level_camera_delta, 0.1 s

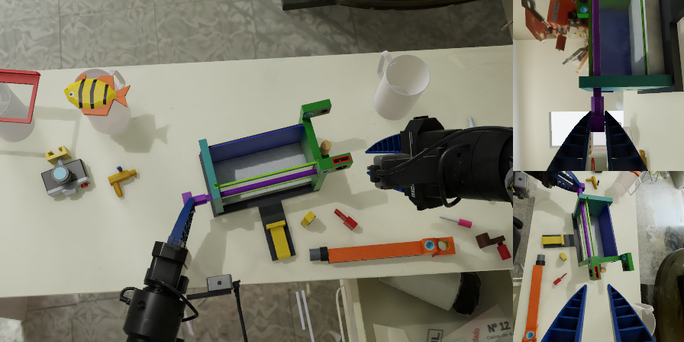R 178 873 269, -56 79 26, -9 -36 93, 27. L -116 1025 236, 26 0 96, 0 100 0, 16. Camera 1125, 0 96 28, 100 0 0

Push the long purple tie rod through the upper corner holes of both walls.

R500500500500500500501 L504500501500500500484
